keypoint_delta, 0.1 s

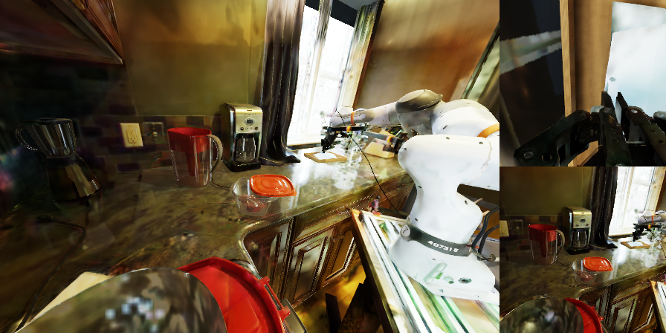R 583 318 1170, -11 96 25, 29 28 -92, 9. Camera 363, 1 37 93, 100 -4 0

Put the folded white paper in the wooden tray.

R497508506499493526516508474
